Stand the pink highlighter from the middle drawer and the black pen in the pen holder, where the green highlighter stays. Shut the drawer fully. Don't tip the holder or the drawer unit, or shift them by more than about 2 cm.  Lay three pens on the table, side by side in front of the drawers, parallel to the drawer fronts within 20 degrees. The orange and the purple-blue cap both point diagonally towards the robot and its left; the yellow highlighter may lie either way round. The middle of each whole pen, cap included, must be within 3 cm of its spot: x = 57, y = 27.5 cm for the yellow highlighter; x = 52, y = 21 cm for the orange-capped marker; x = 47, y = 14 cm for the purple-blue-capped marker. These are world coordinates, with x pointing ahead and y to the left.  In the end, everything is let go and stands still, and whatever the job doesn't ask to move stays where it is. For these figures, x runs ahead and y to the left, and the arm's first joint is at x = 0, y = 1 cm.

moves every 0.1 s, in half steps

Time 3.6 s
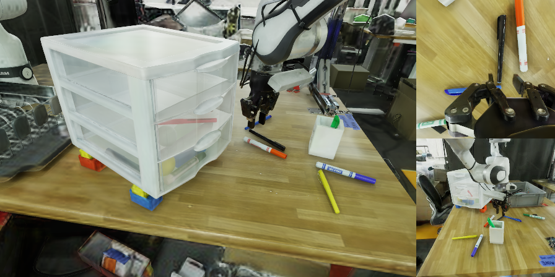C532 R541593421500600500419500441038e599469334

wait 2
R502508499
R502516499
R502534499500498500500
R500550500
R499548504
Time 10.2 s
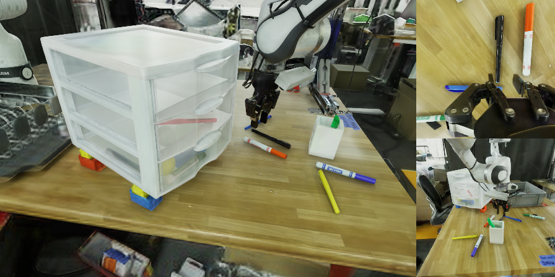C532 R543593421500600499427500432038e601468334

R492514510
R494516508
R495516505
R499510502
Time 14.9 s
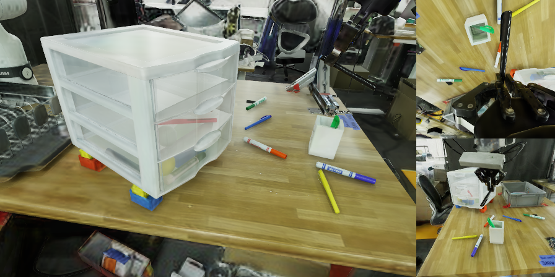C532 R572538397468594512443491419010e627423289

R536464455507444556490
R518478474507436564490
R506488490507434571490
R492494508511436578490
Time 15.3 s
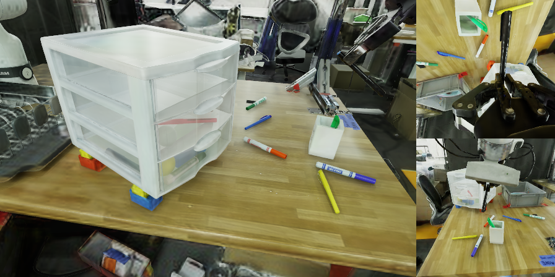C532 R578535390437577497477478405010e631423290

R486502524514438581490
R481512536519444586490
R478516541521448587490
R476516544522458583490
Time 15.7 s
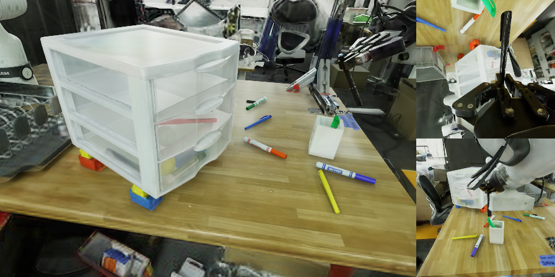C532 R577537392417552482509481402010e635430307

R478514543521466579490
R481502538519476563490
R482492534515484550490
R484478527511490532490
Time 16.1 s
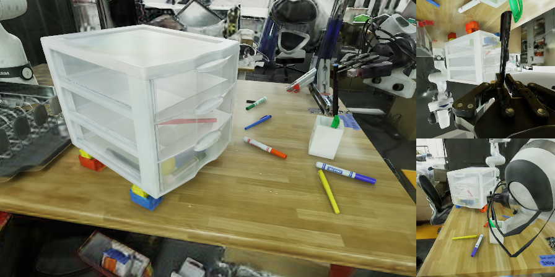C532 R576544395408526472527493404010e640445326

R487466520510494522490
R489458513508498514490
R490456509507500512490
R493460504506500513490
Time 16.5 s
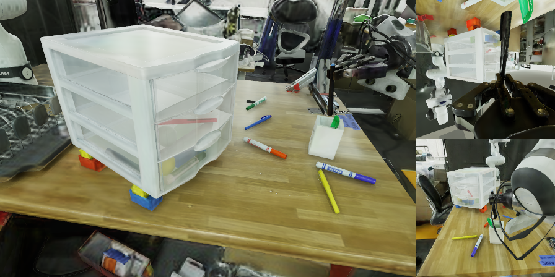C532 R575544397407523471529496404010e641447329

R494462502505500511490
R496468501505500509490
R498478501503500505490
R499486498
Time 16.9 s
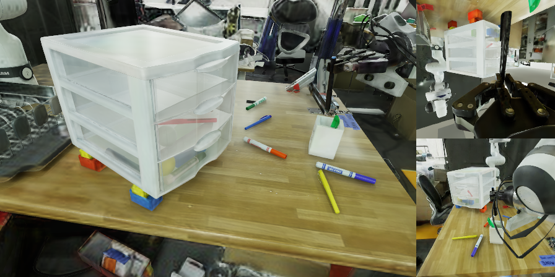C532 R574540398406519471529499404010e642447329

R499492498
R499498496
hold
R499502496
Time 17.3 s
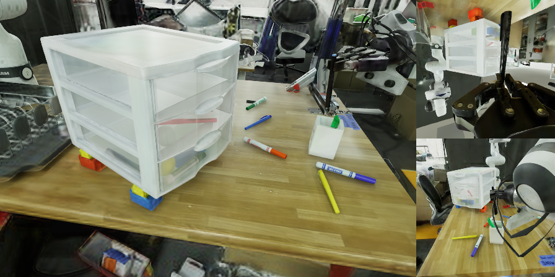C532 R574539398406519471529500404010e642447328

R501502496
R501502496
R501502496
hold
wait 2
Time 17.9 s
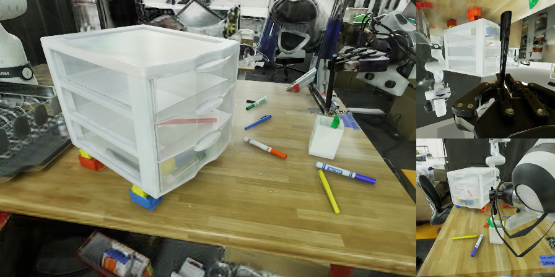C532 R574539397406519471529499404010e642447328

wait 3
R501504502
R505512503
R507522504
R514544505
R518566506
R519590507
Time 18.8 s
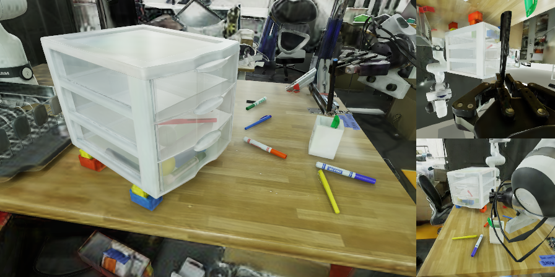C532 R576543397406520472528500404010e642448329

R521606509
R520612511
R520612513
R519606516
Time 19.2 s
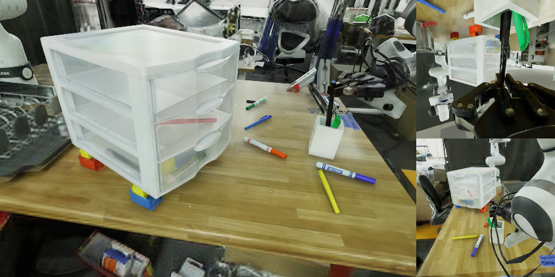C532 R578556397405519474527499404010e644455334

R517600516
R515582517500494500490
R512566515500494500490e521564532
R509546512502494499490e519548524
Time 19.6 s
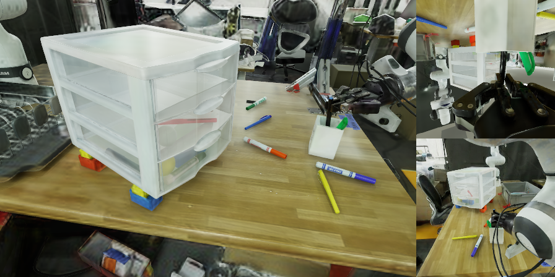C532 R580566398406519473527498404010e645462338

R505530511502494501490
R501520510
R498516509
R498516507
